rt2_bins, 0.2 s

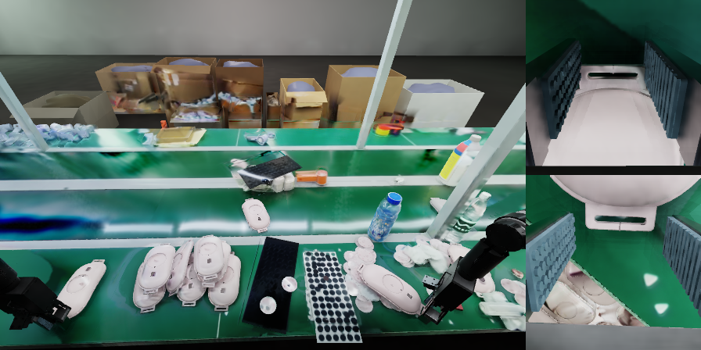R 394 -477 30, 1 0 -100, 72 -70 1, 51. L 355 563 25, -2 1 -100, -2 100 1, 36. Base. Camera 107 0 736, 80 0 -61, 0 -100 1

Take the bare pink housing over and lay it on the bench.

0 127 128 125 128 128 128 102 128 128 125 128 128 128 185 128 128 128
